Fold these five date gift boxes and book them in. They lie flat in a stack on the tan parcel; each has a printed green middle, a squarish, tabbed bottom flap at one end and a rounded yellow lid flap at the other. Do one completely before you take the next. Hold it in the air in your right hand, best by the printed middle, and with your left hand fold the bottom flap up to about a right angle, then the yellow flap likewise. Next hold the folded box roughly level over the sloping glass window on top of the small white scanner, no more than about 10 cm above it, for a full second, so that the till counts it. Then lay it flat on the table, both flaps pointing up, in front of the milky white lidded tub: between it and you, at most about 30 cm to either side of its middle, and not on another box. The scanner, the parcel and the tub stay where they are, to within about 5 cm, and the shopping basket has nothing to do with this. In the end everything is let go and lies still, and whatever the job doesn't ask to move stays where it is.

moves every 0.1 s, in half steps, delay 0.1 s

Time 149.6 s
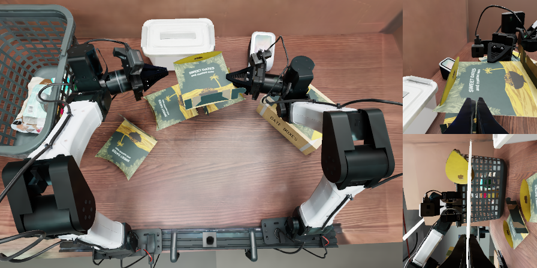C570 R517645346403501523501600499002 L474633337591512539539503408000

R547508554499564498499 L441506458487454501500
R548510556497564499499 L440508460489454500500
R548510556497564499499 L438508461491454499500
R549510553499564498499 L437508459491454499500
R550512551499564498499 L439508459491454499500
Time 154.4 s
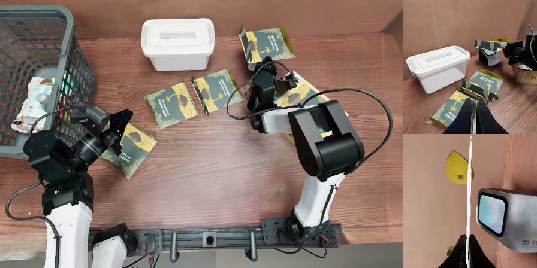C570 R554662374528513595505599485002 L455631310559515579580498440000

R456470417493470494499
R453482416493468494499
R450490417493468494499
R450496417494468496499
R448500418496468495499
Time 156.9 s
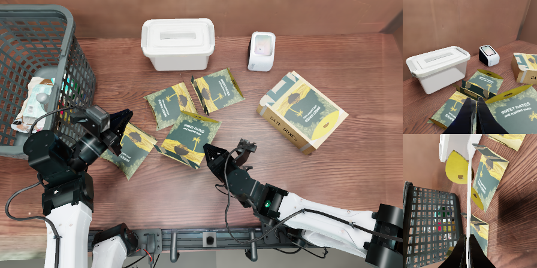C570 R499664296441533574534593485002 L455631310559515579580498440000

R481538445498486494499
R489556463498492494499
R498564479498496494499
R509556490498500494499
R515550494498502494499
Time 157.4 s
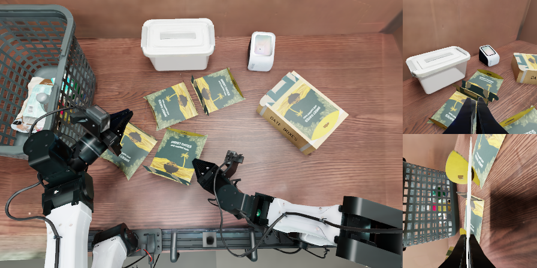C570 R493672288436535569536592487002 L455631310559515579580498440000

R514542496
R514544498
R518538497
R518532497
R518526497
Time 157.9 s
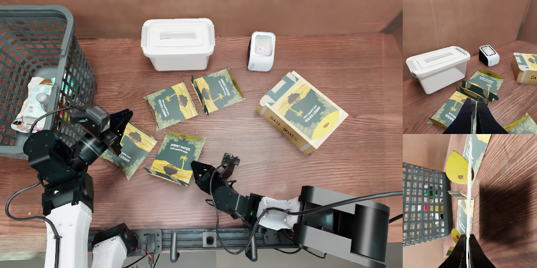C570 R492677289436534569536592487002 L455631310559515579580498440000

R518528497
R516526497
R516526497
R518520497
R518512497
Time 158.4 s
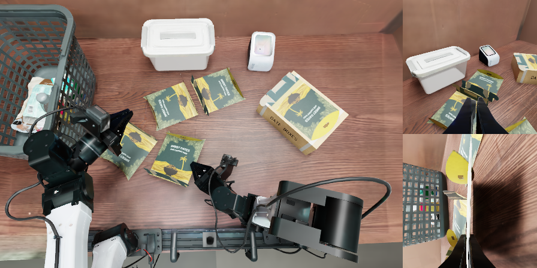C570 R491682289436535569536592486002 L455631310559515579580498440000

R518506497
R518504497
R518504497
R518506497
R514504498
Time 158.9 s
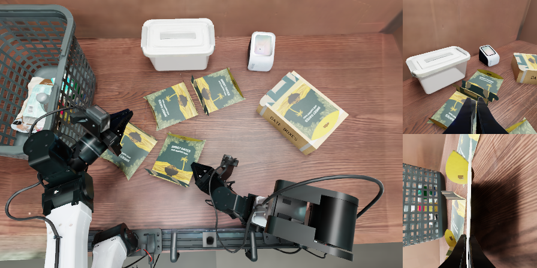C570 R492683289437535569537592486002 L455631310559515579580498440000

R508502499
R504500500
hold
hold
R503500501502500499519
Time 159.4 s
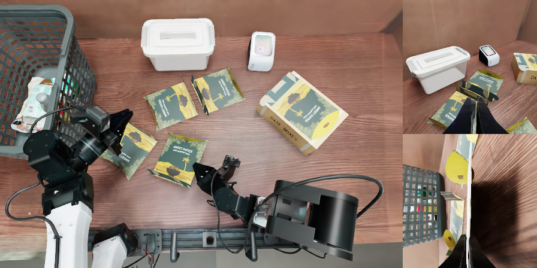C570 R493683288437536569537592486002 L455631310559515579580498440000

R503500501502500499519
R502506499499500492516
R504514498496500484500
R503516497492502475509
R496508495489504474507
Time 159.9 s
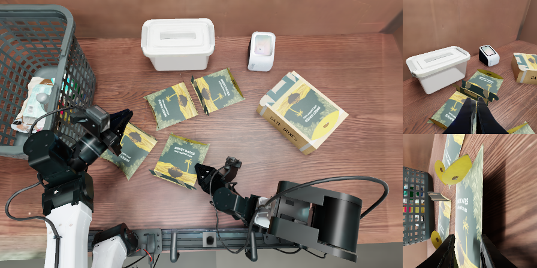C570 R498690287444548567551584482027 L455631310559515579580498440000

R490496496490504481508
R490488498489504485505
R498482496493502494500
R508480492496502500500
R511450491500500511500
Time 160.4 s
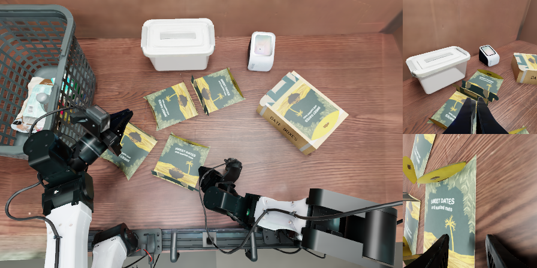C570 R501692286454561564564573476034 L455631310559515579580498440000

R515424489503500518500
R517408499507506527500
R518408512511512530500
R527450538510526524500
R535486561509538520500
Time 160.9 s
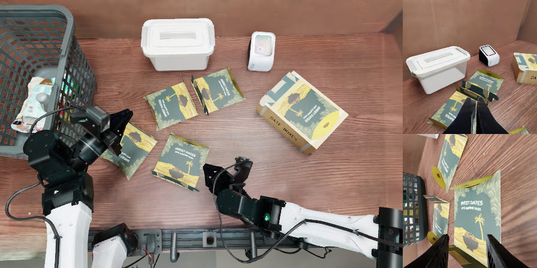C570 R504675286448549569550584478034 L455631310559515579580498440000

R543514575506546515506
R549526579507548510506
R550524581509550511505
R551524578509550511500
R554520575508552509500
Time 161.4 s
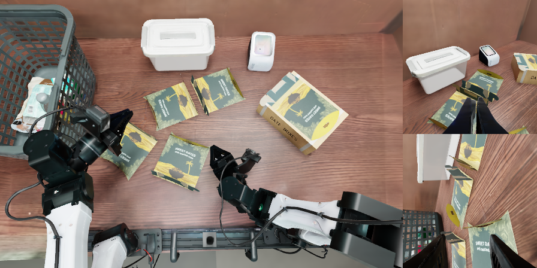C570 R510677300464539584533590472041 L455631310559515579580498440000

R553514573511552511500
R546498572515552515500
R543490571520554516500
R547484565519554514506
R550482561521554513506
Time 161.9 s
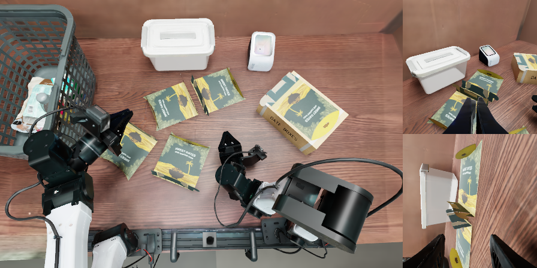C570 R521681314494531595518594471045 L455631310559515579580498440000

R552476556523554512505
R554478551524554510500
R556476546524556510500
R558476545525556507500
R560474544525556507500
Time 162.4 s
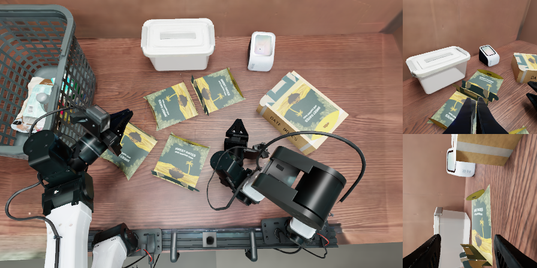C570 R531678323525518595504598481049 L455631310559515579580498440000

R561478541524554505500
R560476540525554502505
R557480537522550501505
R541486526514538496500
R534490523507528495500
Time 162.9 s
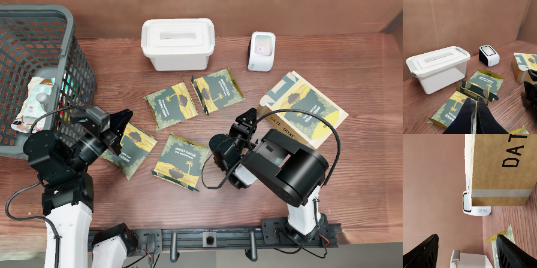C570 R541675330552506585497600494054 L455631310559515579580498440000

R527492523505522496500
R524494525503518497500
R518498523500514496494
R514498522500512496494
R512498523501510497500
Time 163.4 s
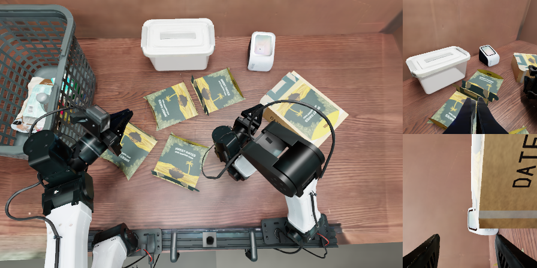C570 R547673333563502578498600499048 L455631310559515579580498440000

R506500519498508496500
R506500519497506497500
R509498520499506498500
R512496523503508501500
R507496521502506499500
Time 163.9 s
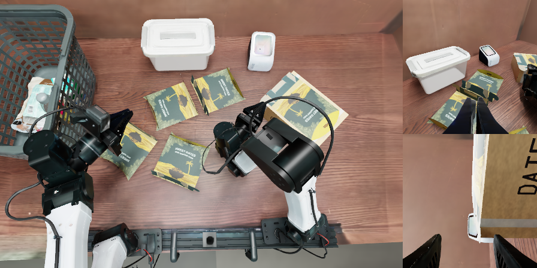C570 R549673335566501575499600499048 L455631310559515579580498440000

R501502517
R499502513
R498502512
R498500512
R498500512
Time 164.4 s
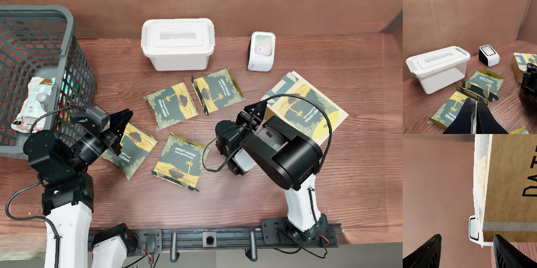C570 R550673336567501574500600499048 L455631310559515579580498440000

R499502509
R501502506
hold
hold
hold
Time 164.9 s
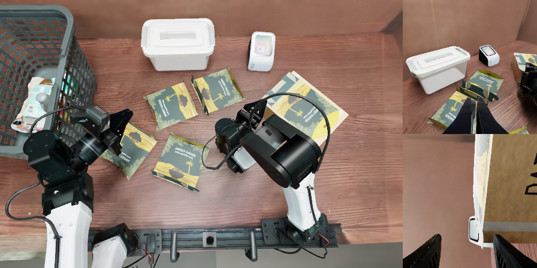C570 R550673337568501574500600498048 L455631310559515579580498440000

hold
R498500501501500502460
R498500501501500502460
R500500500501500502475
R500498500501500502493
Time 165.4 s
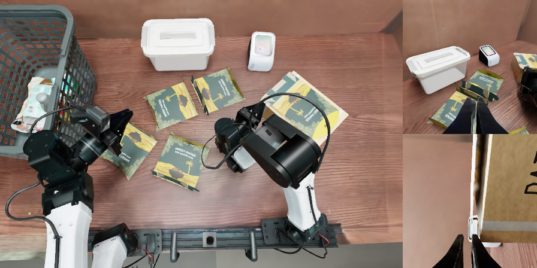C570 R550673337568501574501600498004 L455631310559515579580498440000

hold
R500496500
R500494500
R500494500
R500494500
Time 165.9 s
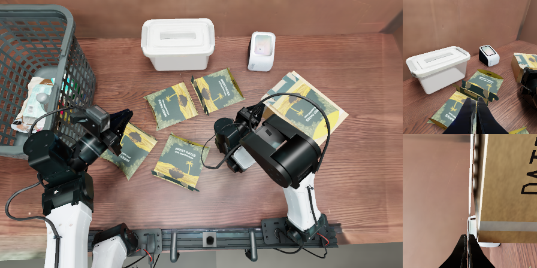C570 R550674337568501574500600498001 L455631310559515579580498440000

R500494500
R500492500
R500494500
R500496500
hold
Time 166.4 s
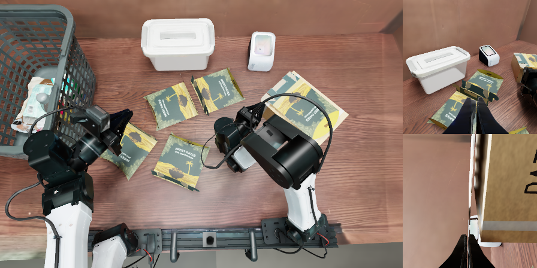C570 R550673337568501574500600498001 L455631310559515579580498440000

hold
R493500494498492501500
R488500488499484503500
R480500478496474502500
R475506472494466501500
R463506470491460499500
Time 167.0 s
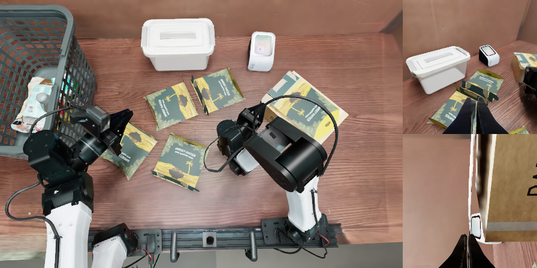C570 R550672335564502577498600499001 L455631310559515579580498440000

R460506472489458500500
R460506472489456500500
R460506472492456501500
R459510470491456499500
R457510470490456498500
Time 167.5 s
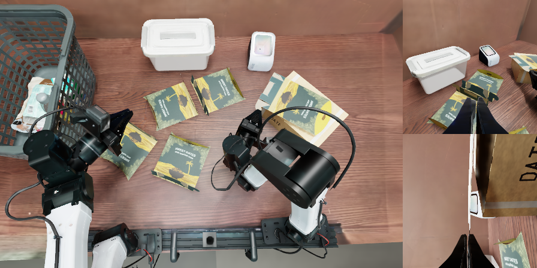C570 R544671329542507591496600495001 L455631310559515579580498440000

R456508469490456498500
R456508469490456498500
R460508472490458498500
R463508474492462497500
R470508480494472496500
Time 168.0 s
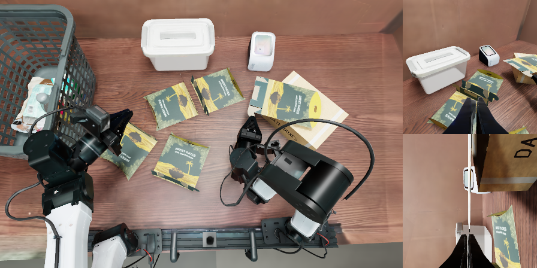C570 R539671324522510597497599490001 L455631310559515579580498440000

R477510486494480496500
R485510489496488495500
R490510491496490495500
R493516490495494493519
R493520490495496493519
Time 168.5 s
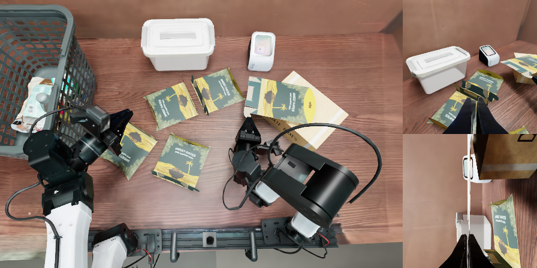C570 R536671323514511598497599489007 L455631310559515579580498440000

R495520493496498495531
R499524494496500495520
R505526491496506495525
R509524490497508497517
R534518483501522497508
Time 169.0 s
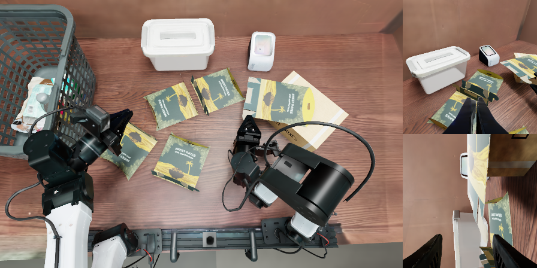C570 R535672323514512598498599488050 L455631310559515579580498440000

R559516475501534497500
R576514470502544495500
R588512467502550495500
R591504479507554497500
R591496489511554500500
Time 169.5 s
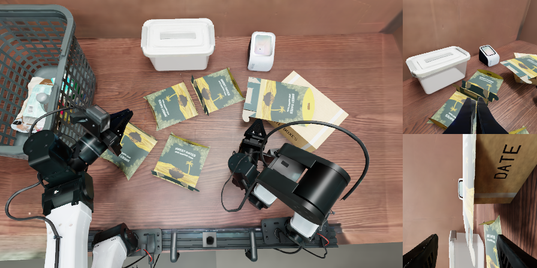C570 R545675319533512594499599488054 L455631310559515579580498440000

R570494496511540500500
R554492505509534501495
R546496511506530499495
R544500512504528498500
R529500507504520498500
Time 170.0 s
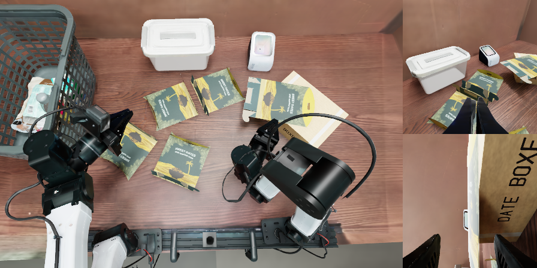C570 R557673320555508583496600493050 L455631310559515579580498440000

R523504508501516497500
R520504511501514497500
R519504514501512497500
R515506509498510496500
R513506510498508494494
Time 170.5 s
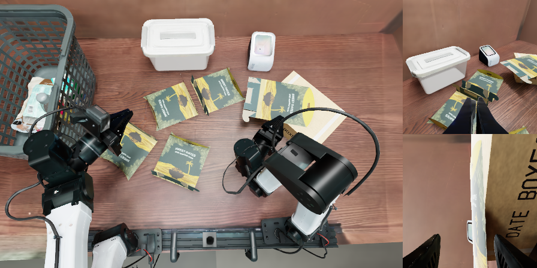C570 R561672323560507580494600496050 L455631310559515579580498440000

R514506512498508494494
R515506515496508495500
R509508511496506495500
R503508507496504495500
R501508506
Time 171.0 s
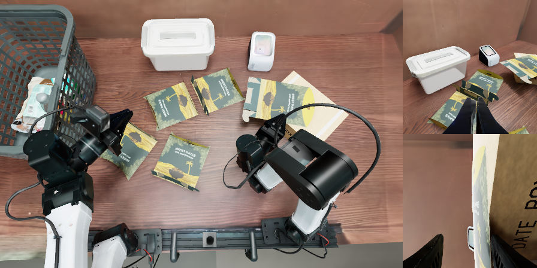C570 R563672324563506578495600496044 L455631310559515579580498440000

R502508504
R502510504
R502510504
R502508504
R503506501
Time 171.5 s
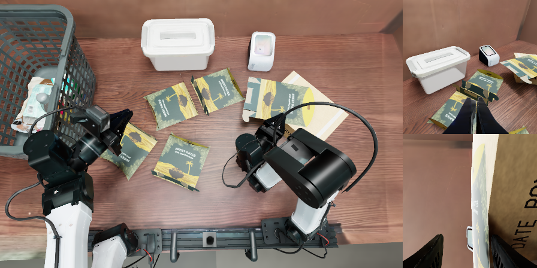C570 R563672325563507577496600495044 L455631310559515579580498440000

hold
hold
hold
hold
hold
R500498500501500502460
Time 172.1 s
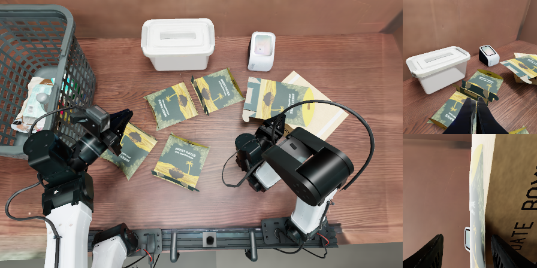C570 R563673325563507577497600494044 L455631310559515579580498440000

R500498500501500502460
R500498500501500502481
hold
hold
hold
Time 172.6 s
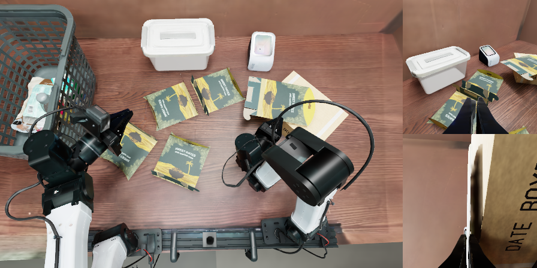C570 R563673325563507577497600493002 L455631310559515579580498440000

R500496500
R500496500
hold
hold
hold
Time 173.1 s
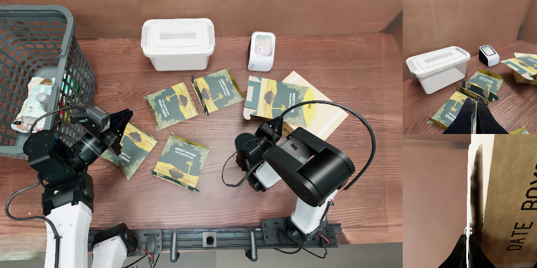C570 R563673325563507577496600494002 L455631310559515579580498440000

hold
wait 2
R499488503500494500499
R496474506500488500499
R489456511499472498499
R486448513495460493499
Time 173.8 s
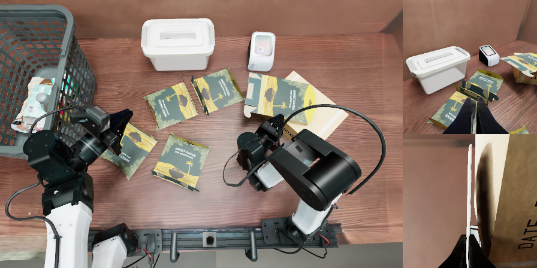C570 R563668326560506580493600498002 L455631310559515579580498440000

R472462516492450491499
R458478520493444488499
R448494520493440488499
R443500520493438488499
R441496519494436492499
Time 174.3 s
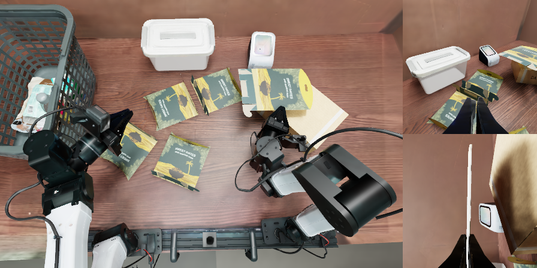C570 R560661329539505592495600496001 L455631310559515579580498440000

R438494518497434493499
R435494515497434493499
R431498512497432493499
R430496510499432494499
R429500506499432494499
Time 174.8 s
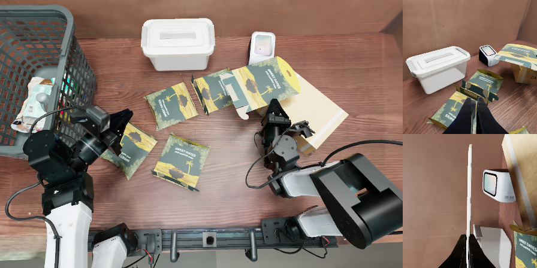C570 R553657334506504600497600496001 L455631310559515579580498440000

R428500505499432494499
R426494505499430494499
R424486506502430495499
R423472509506430499499
R423468507508430499499
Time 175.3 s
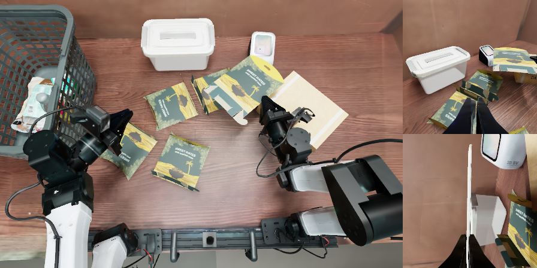C570 R545658336472507596500600492001 L455631310559515579580498440000

R426474505508432499499
R427476503508432499499
R430486504504432498499
R433494500501432497499 L513506501502504499500
R436492499504432498499 L527514502504510498500
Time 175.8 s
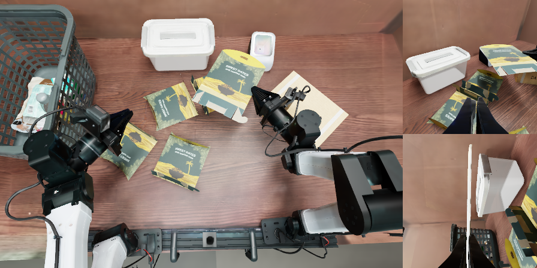C570 R534652341437504577500600495001 L455630310559514579580500440000

R438492496504434498499 L545530503502516495500
R441492495504434498499 L556550500496518491500
R443492494504434500499 L562556498493520490500
R446492495504436500499 L560556498493520490500
R449496493502436499499 L559556501493520490500
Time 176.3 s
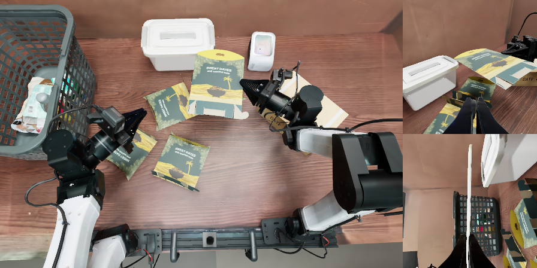C570 R526649343415502553500600496001 L465633311569507572572504431000

R453496492504438500499 L558558499491518489500
R465498489506452499499 L542548497489512489500
R471504488503458501499 L535542496488510492500
R472504490503462501499 L533536497491510493500
R472506495503464501499 L533538497493510494500
